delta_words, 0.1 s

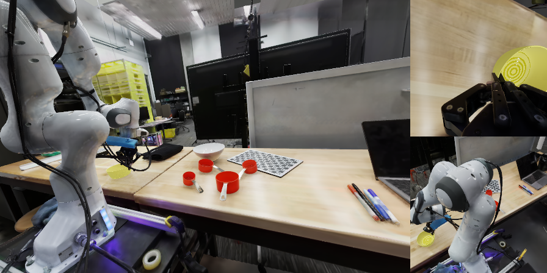R -435 297 788, -25 97 1, -96 -25 9, 4. Camera 337, -3 23 97, 99 13 0

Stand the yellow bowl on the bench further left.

R right 1 down 3 away 7 tipaway 1 tipleft 1 close 4
